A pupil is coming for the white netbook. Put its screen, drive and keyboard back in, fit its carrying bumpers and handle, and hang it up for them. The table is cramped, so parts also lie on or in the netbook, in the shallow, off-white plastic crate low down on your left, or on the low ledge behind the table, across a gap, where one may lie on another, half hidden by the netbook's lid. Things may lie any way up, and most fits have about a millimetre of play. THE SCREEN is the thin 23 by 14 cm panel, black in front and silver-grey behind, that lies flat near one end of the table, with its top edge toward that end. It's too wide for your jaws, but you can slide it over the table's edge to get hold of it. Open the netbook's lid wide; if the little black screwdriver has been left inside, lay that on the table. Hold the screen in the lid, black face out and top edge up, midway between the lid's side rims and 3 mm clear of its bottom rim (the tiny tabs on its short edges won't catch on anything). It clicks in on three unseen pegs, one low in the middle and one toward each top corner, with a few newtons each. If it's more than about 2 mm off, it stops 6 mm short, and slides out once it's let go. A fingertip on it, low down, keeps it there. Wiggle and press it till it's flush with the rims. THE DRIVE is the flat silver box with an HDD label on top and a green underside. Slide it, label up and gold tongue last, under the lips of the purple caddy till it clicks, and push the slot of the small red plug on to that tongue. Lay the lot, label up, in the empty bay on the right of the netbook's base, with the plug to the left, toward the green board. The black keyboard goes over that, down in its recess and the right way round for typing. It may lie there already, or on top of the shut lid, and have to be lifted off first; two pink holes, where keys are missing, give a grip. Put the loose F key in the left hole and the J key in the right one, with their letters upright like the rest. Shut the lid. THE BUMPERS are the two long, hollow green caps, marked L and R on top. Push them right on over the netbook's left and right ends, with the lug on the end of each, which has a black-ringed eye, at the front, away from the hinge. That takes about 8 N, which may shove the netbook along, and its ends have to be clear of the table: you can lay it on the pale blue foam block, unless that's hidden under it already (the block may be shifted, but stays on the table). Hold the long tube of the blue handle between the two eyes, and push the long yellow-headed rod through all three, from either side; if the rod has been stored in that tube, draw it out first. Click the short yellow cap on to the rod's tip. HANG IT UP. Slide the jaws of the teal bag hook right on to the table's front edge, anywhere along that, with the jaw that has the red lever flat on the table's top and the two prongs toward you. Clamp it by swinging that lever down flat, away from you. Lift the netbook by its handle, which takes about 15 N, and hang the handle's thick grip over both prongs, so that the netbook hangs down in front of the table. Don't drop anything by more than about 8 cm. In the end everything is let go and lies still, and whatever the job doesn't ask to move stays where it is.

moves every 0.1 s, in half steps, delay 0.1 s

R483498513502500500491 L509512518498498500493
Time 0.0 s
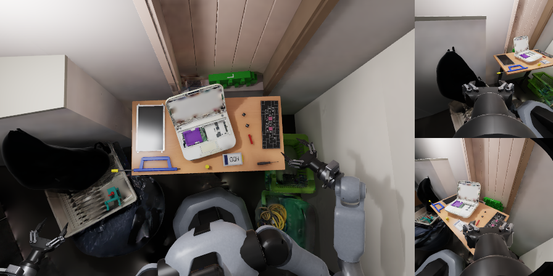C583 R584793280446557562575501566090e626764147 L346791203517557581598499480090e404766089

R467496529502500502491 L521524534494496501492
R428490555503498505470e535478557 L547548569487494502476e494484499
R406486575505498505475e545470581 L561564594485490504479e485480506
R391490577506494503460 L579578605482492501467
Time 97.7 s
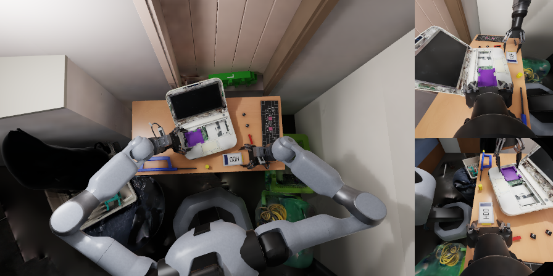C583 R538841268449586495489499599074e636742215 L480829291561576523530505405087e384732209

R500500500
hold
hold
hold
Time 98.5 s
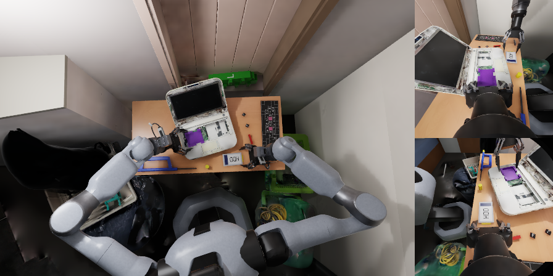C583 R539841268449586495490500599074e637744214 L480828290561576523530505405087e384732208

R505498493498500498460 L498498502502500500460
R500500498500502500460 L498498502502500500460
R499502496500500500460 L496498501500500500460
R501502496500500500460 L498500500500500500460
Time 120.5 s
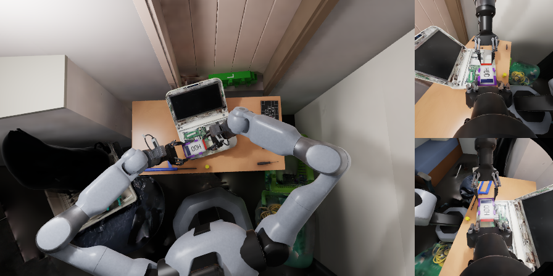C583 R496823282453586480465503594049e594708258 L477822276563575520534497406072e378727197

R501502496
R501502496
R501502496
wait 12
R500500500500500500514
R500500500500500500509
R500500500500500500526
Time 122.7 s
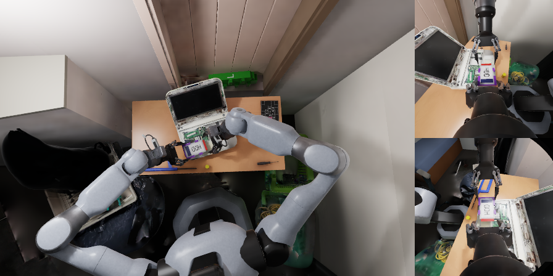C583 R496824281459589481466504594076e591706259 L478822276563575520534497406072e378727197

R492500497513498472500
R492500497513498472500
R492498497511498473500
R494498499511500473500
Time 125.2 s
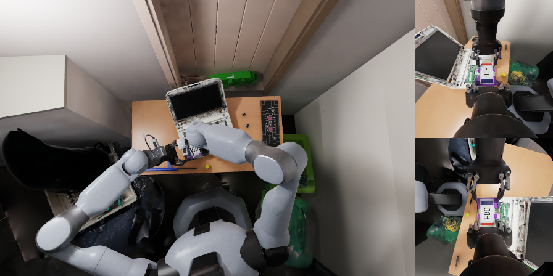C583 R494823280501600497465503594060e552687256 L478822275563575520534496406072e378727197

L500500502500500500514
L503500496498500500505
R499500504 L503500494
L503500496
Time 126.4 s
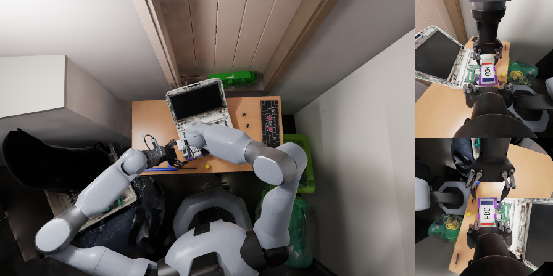C583 R495821280502600496461504592060e552685255 L476820274563575519534496406086e377726195

R504464513500444502490 L412452479
R508484514500438500490 L429460486
R507496517500440500490e526516517 L457476493
R507502515500440500490e532526524 L483492495
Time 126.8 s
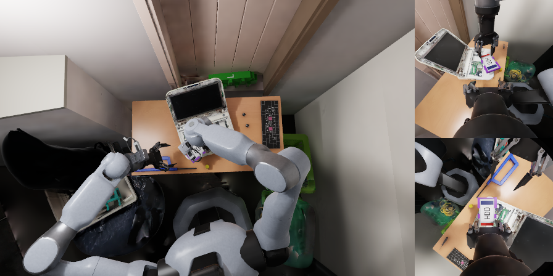C583 R495815283503600498428504569060e553682252 L462812271563575520534496406087e372723183

R502502513498440502490 L492498499
R504502511500438500490
R506502515500438500490e524520514 L496502499
R506504513498438500490e531526520 L496502499
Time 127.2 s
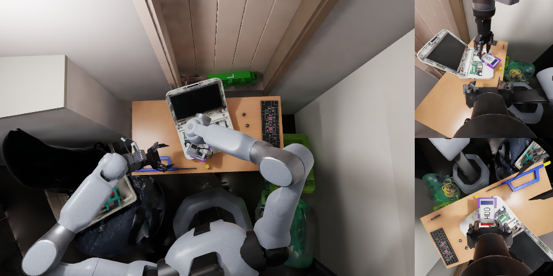C583 R497816287505600500404504529059e557686255 L461811271563575520534496406087e372723181

R504504511498438502490 L496502499
R504502513500438502490
R504502511500440502490
R505504509498438500490
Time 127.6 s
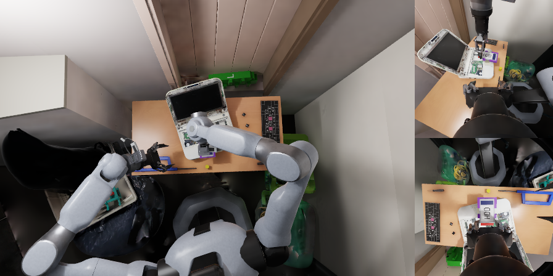C583 R498816291504600502402505483059e562690258 L460811270563575520534496406087e372723181

R505504509498438500490e539536521
R504504511498438502490e545544522
R500504510497438504490
R502502511498438502490
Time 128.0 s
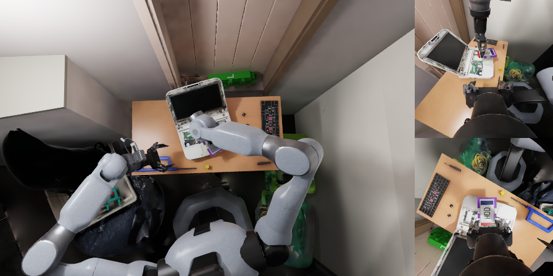C583 R497818293501600502422502438059e564692258 L460811270563575520534496406087e372723181

R521494520503430494490e389406428
R534496524501424492490e448454459
R531498518499426494490e496488489
R520502516498430498490
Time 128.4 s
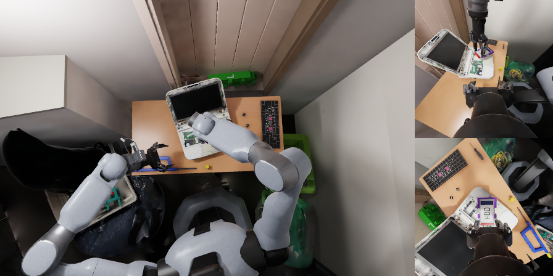C583 R499818296502600505454505411059e553682252 L460811270563575520534496406087e372723181

R510502514498436500490
R502504511498440502490e492496497
R502502513500440502490e485490491
R510522512500448498490
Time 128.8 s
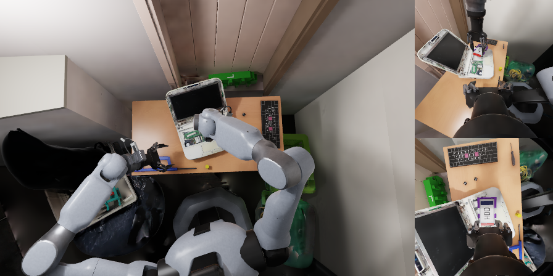C583 R501819299500600504502504400059e554683253 L460811270563575520534496406087e372723181

R507544507500458500490 Le504490503
R504548499498472500490 Le504490503
R503538496498484500490e518532527
R500518498498494500490e521524520
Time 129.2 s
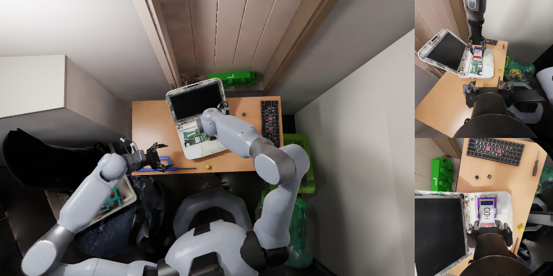C583 R502826301499600505529505404059e553686255 L460811270563575520534496406087e372722181

R497506495
R496498499
hold
hold
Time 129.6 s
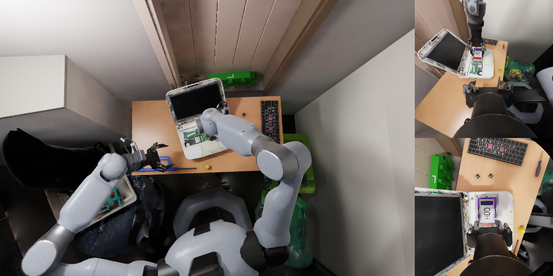C583 R502828300499600504530504405059e555688257 L460811270563575520534496406087e372722181

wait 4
R500504498500498500490
R500508498502496500490
R500508498
R500510498e518514511
R500510500e520518514
R498510498
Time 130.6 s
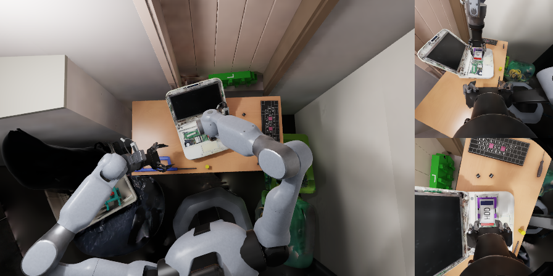C583 R502829300499600505531505405059e557690258 L460811270563575520534496406087e372722181

R498508500
R500510502
R500500500
hold
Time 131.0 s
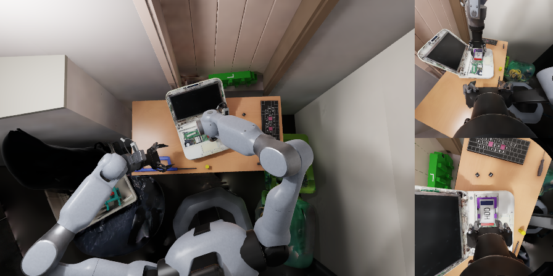C583 R501830300499600505531505405059e558691259 L460811270563575520534496406087e372722181

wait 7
R502498502498500502490
R503498505
R503502505
R500508502
R500510500
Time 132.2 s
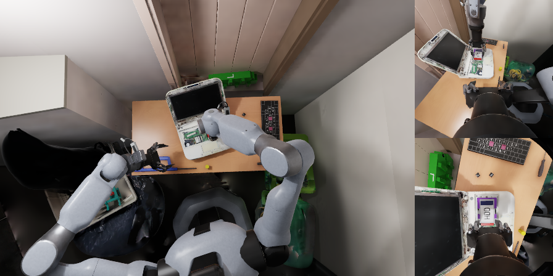C583 R502830300498600504531504405059e558691259 L460811270563575520534496406087e372722181

R500510500e509512508
R500508502e511512508
R498508500
R498506502
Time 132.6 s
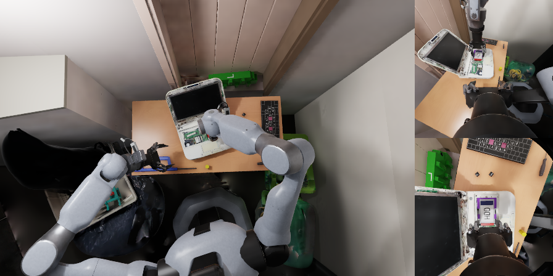C583 R502832300498600504532504405059e559693261 L460811270563575520534496406087e372722181

R500506502
R500504502
hold
hold
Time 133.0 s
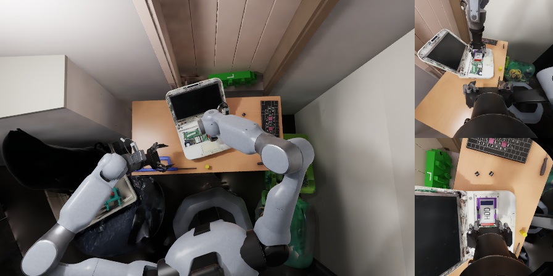C583 R502833300498600504531504405059e559694261 L460811270563575520534496406087e372722181

hold
hold
R500502500500500500514
R500502500500500502505
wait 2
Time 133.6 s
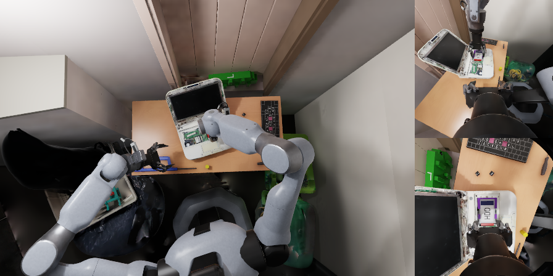C583 R502833301497600504531505405066e560694261 L460811270563575520534496406087e372722181

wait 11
R500478498500508500500
R500456498502516500500
R512442502504536503500
R526444504504552503500
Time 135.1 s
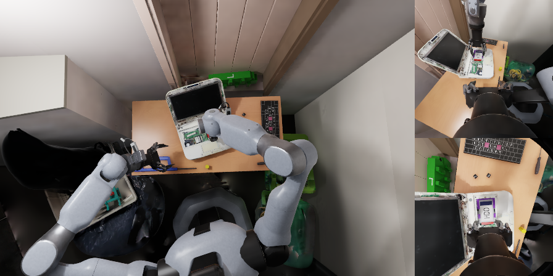C583 R503827301498600505522505402064e561691259 L460811270563575520534496406087e372722181

R544468505504560503500e514464468
R550488506506560503500e501466470
R565500509504560499500
R562502507504562501500
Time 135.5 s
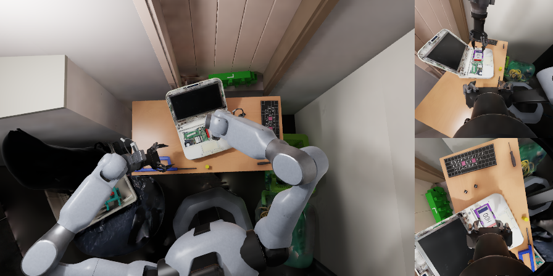C583 R511822303499600509478509403064e565685253 L460811270563575520534496406087e372722181

R558502508504562501500e496476479
R556502504504560501500e472466473
R561498512506560499493
R563500509504562501493
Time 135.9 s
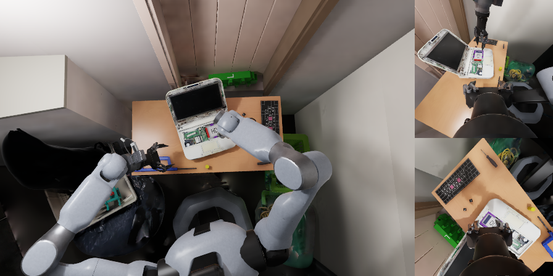C583 R523822304502599512438511423064e565682250 L460811270563575520534496406087e372722181

R559500508506562501490e485482483
R557500510506560501494e484484485
R559500508504560501492
R561500511504562501495
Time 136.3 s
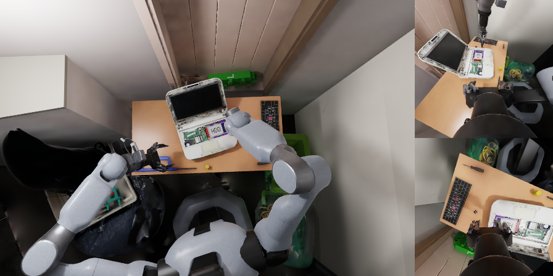C583 R535823306506599513410511458053e563679247 L460811270563575520534496406087e372722181

R558498514506562501494
R558498514506562501500e524504500
R559498512506562501500e532508501
R555500511506562503500
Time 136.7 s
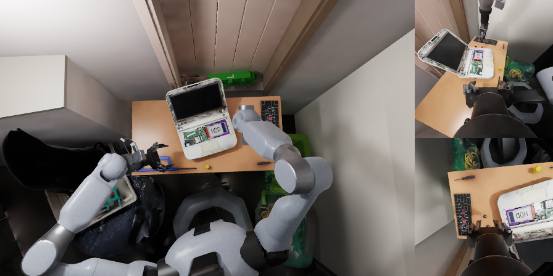C583 R547823307512599512401511503047e564678247 L460811270563575520534496406087e372722181

R555500511506560503500
R559500512506562501500
R559500512506562501500
R557500512506562503500e538516504
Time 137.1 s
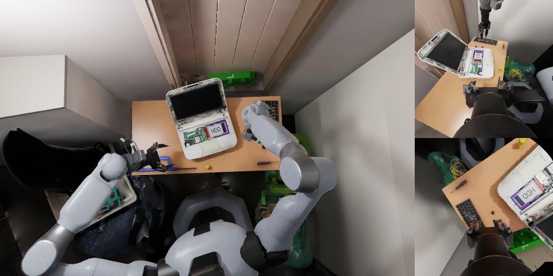C583 R559823309515598510415508551047e569680248 L460811270563575520534496406087e372722181

R559500512504562503500e546518504
R555502511504562503500
R555500513506562501500
R557500510506562501500
